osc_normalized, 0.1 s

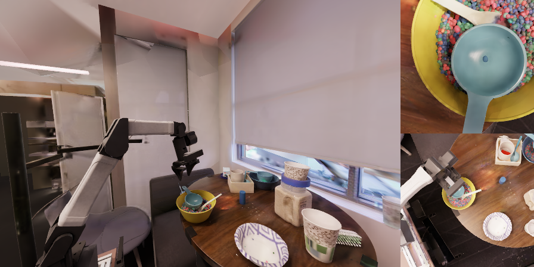R 415 145 142, 22 -13 -97, -94 -29 -17, 51. Camera 216 -459 401, 44 90 -7, 90 -44 -2

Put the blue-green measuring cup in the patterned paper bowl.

[0.008, 0.013, -0.020, 0.012, 0.015, -0.036, -0.36]
